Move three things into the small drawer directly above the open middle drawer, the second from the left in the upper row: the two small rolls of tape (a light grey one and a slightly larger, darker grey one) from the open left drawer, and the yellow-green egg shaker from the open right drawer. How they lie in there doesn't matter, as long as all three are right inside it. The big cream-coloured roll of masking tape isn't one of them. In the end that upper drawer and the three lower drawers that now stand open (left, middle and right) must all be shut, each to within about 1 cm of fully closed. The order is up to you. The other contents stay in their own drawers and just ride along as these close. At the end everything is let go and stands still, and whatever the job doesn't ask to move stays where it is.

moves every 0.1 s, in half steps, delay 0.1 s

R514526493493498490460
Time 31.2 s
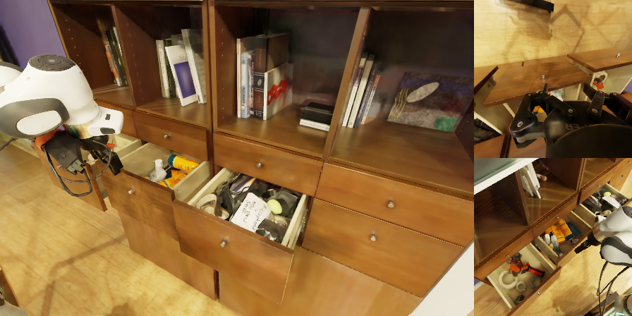C532 R408602397490594533419473551089e357501280

R531552484485494479460
R533554484485494477460
R543566483480494471460
R551572483478494467470
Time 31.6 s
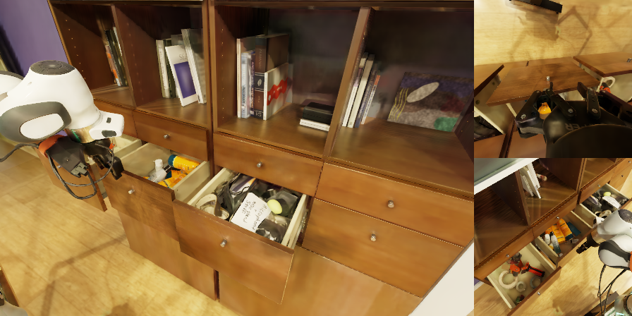C532 R410607396496596528415482550060e357500283

R545558487482496473480
R540548500487498479490
R539534514495500484500
R542520531501500488500
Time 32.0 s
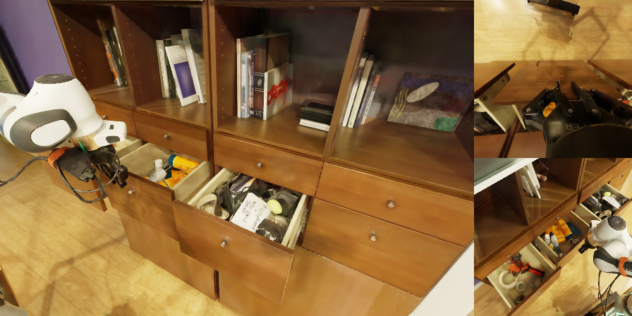C532 R416616394508598520412497548034e358498292

R542510543503502490500
R546504563504502492500
R553500579506502492500
R550500575506502492500
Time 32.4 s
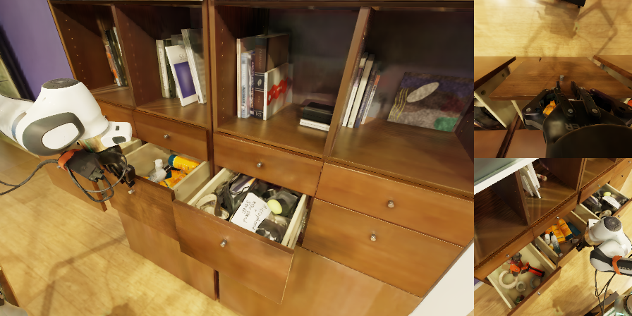C532 R419618398511597522412499548034e360497297

R560494596511502491500
R569492612515502489500
R570490610515502489500
R573492621517502489500
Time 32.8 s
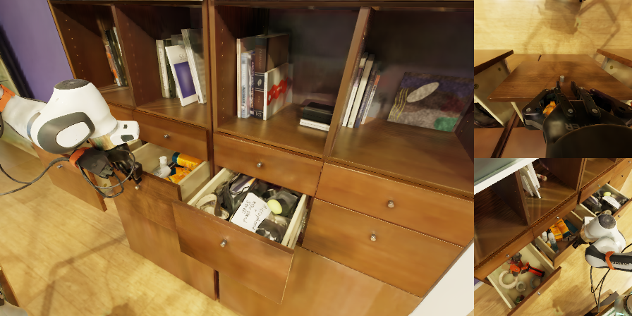C532 R423619405513596524412500548034e365496305

R577492625517502489500
R571492616517502489500
R573492621517502489500
R575492625517502489500
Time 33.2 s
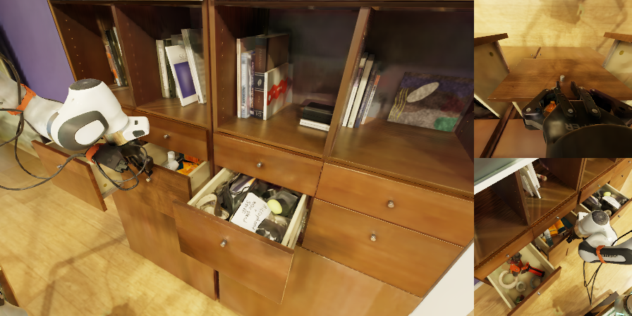C532 R430619418516594529412500548034e371497315

R569492614515502491500
R568492610515502491500
R564492604515502491500
R560492596514502493500
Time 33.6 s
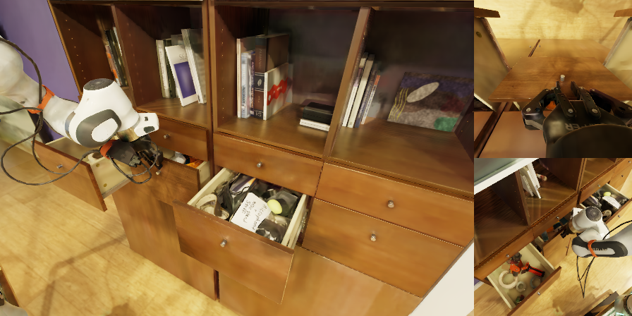C532 R435619428518593533412500548034e375498323

R555490589512502493500
R546490573510502493500
R544490567510502495500
R540490563510502495500
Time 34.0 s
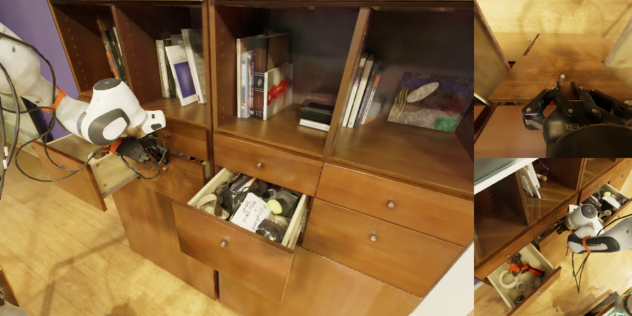C532 R439619434520592535412500548034e378500328

R540490561510502495500
R537490556510502495500
R537490554510502495500
R537490554510502495500
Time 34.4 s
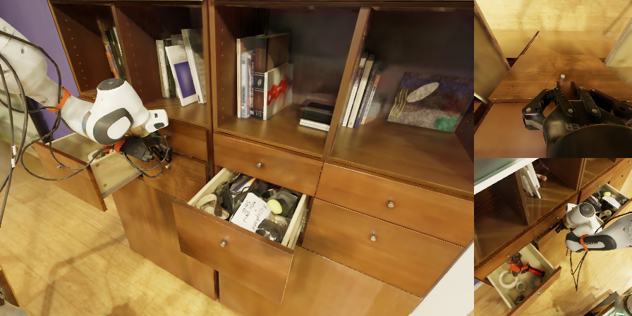C532 R440619437520591536412500548034e380500330

R537490554510502495500
R537490556510502495500
R535490552510502495500
R533490548510502495500
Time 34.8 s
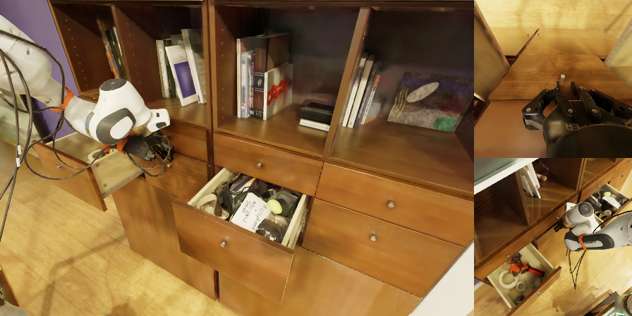C532 R441619439521591537412500548034e380501331

R530490542508502494500
R530488542508502494500
R530488542508502496500
R530488542508502496500
R530488542508502496500
R530488542508502496500
R530488542508502496500
R533488548510502495500
R537488556512502495500
R537488556512502495500
R540488563512502493500
R542488565512502493500
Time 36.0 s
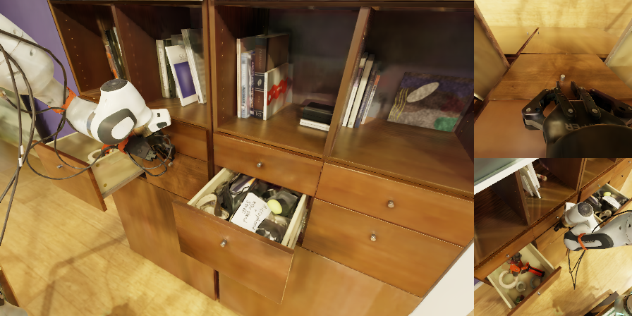C532 R442620440521590538412500548034e381501332

R542488567512502493500
R542488567514502493500
R500500500500500500500
hold
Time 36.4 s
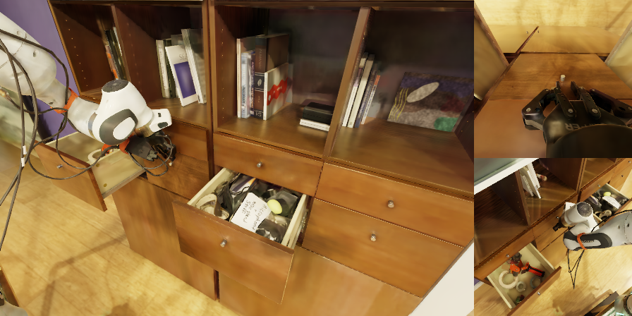C532 R442620441521590538412500548034e381501332

R500500498
hold
R495476484
R490450469
R490420469
R490394469
R493392478
R497402484
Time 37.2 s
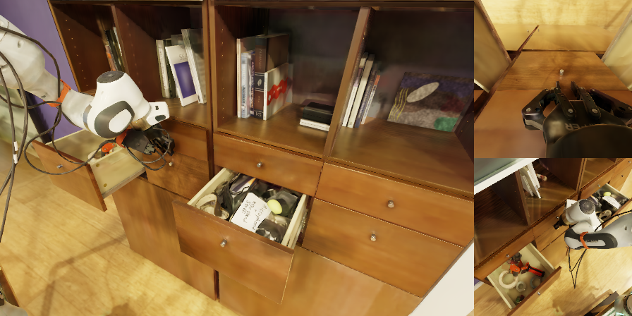C532 R442611440522589539412500548034e378500328

R504424494
R510444503
R510466503
R508482500
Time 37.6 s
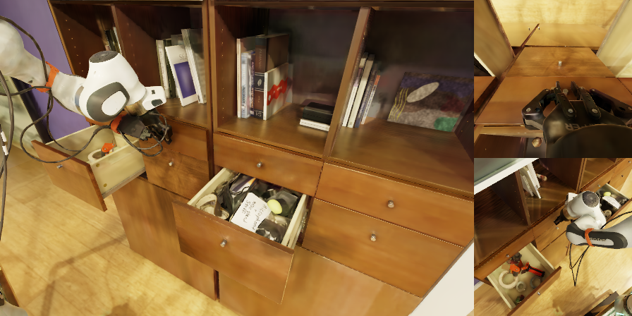C532 R442600440522589540412500548034e375498322

R506492496
R504494494
R504496494
R504494496
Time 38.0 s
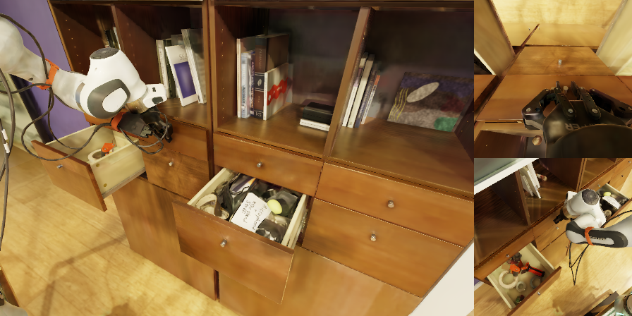C532 R442599440521590539412500548034e375498322

R504494498
hold
hold
hold
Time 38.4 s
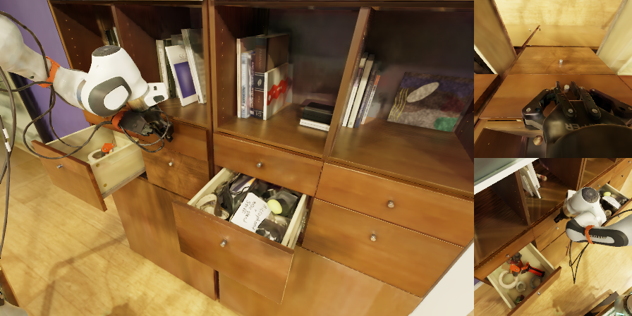C532 R443598440521590538412500548034e375498322

hold
hold
R498502500502502500466
R498502500502502500466
R498502500502500500470
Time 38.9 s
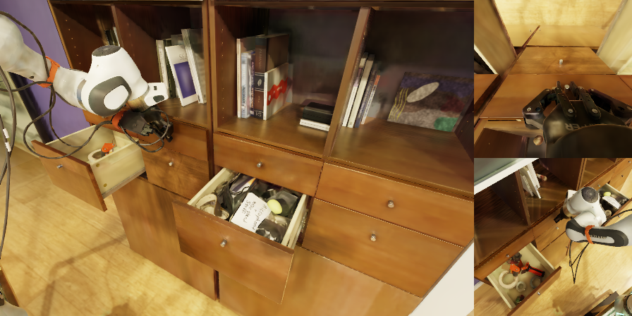C532 R443598440521590538412500548020e375498322

R498502500500500498480
R502502496500500498487
R502502496500500498487
R502502496500500500487
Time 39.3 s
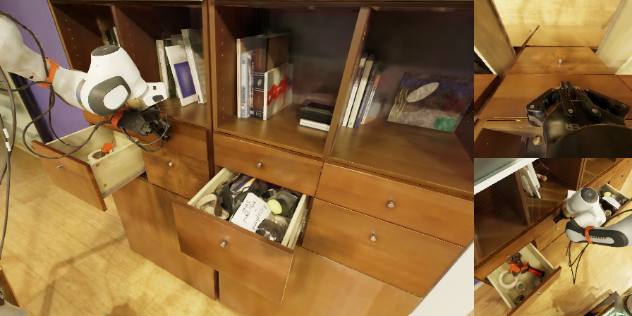C532 R442598440521590538412500548014e375498322

R502502496
R502502496
R502502496
R502502496
R497502488
R491502477
R488502467
R482502459
R477502449
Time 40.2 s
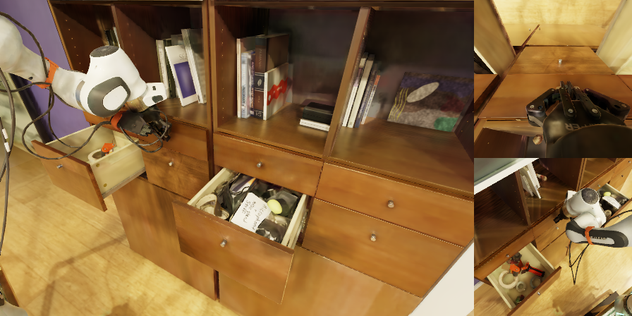C532 R442598440522590539412500548014e375498321

R472502440
R468502434
R466502432
R459502415
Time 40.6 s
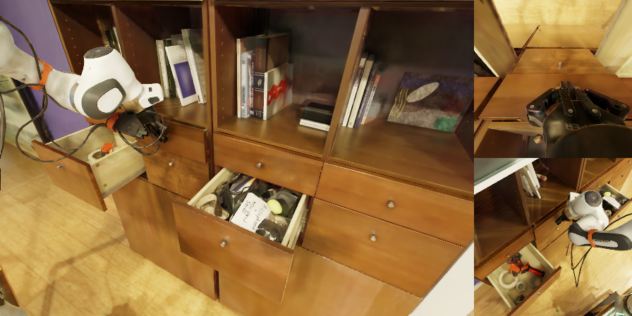C532 R440598436522589539412501548014e372497317

R452502403
R444502390
R439502380
R446502395
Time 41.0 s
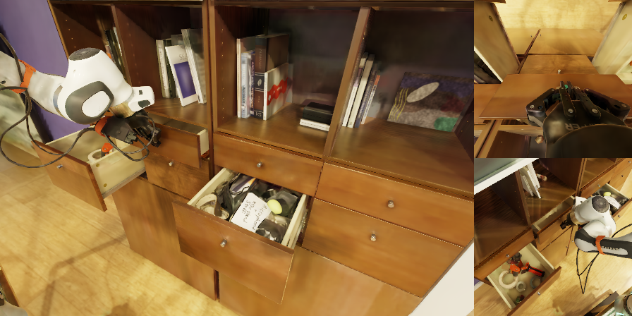C532 R436598428522589539412501548014e368496310

R444502392
R444502392
R452502405
R453502407
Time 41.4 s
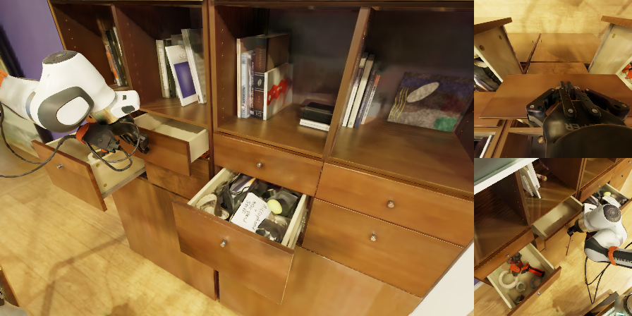C532 R429598415523589539413501549014e360497298

R455502413
R459502419
R462502426
R470502438
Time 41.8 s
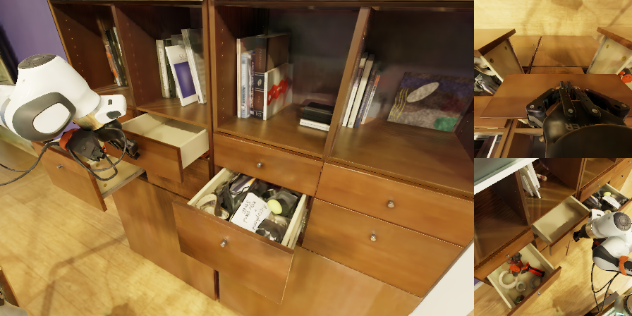C532 R424598407523589540413501549014e355499289

R473502446
R477502453
R479502457
R480502459
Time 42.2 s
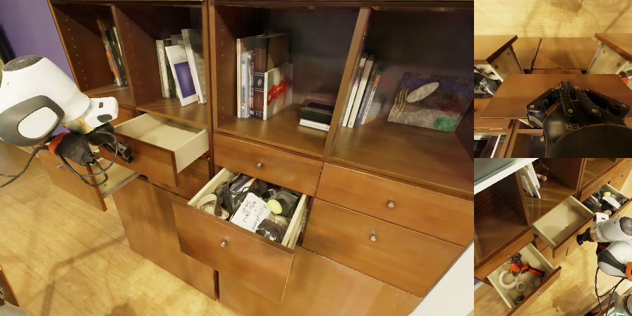C532 R422598403523589540413501549014e352501283

R480502459
R480502459
R482502463
R486502469
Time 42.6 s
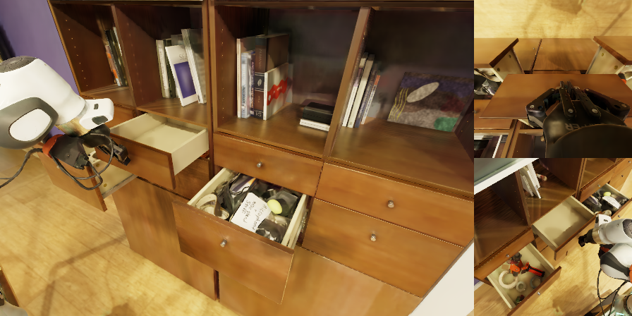C532 R420598400523589540413501549014e350502280

R488502473
R491502477
R491502479
R493502482
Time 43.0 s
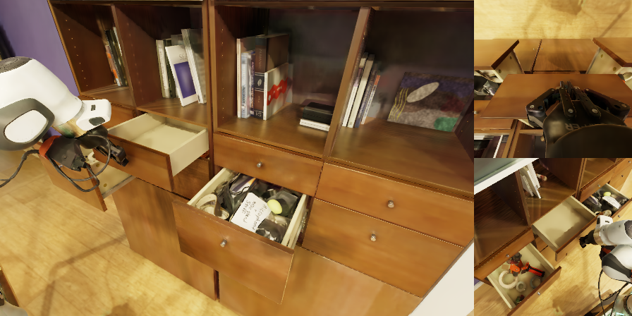C532 R420598399523589540413501549014e349503278

R493502482
R493502482
R493502482
R491502479496498504520
R489502477496498504520
R474500468486494507520
